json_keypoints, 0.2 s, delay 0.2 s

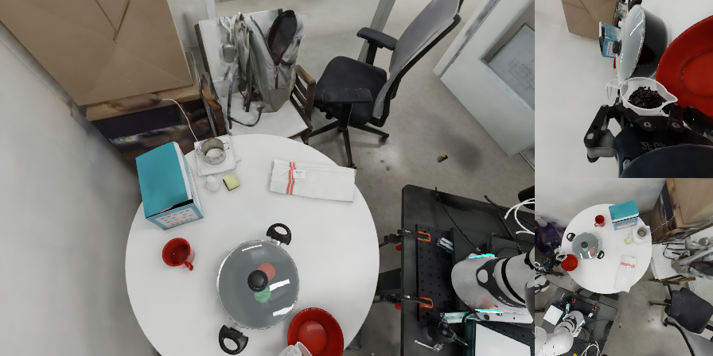R 486 322 122, 90 -28 -34, -37 -6 -93, 77. Camera 599 211 903, 11 -44 -89, -97 -25 1
{"arm": {"points": [377.9, 355.1, 163.6, 503.7, 324.6, 167.3, 467.4, 318.7, 77.4]}}

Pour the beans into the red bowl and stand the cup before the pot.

{"arm": {"points": [373.2, 338.8, 156.2, 489.3, 298.4, 145.7, 475.1, 312.2, 91.9]}}
